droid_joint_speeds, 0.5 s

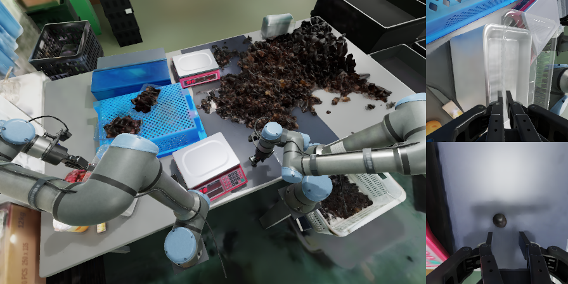R joints -36 -67 -152 -51 90 50, 246 -191 60, 0 0 -100, 6 -100 0, 41. L joints -39 -110 -75 -123 86 83, 404 560 275, -33 -53 -78, -41 -67 62, 7. Camera -90 207 1055, 47 -19 -86, -37 -93 0

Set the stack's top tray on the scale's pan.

[0.00, -0.07, 0.00, 0.07, 0.00, -0.42, 0.53, -0.28, 0.42, -0.52, 0.13, -0.17, -0.23, 0.92]
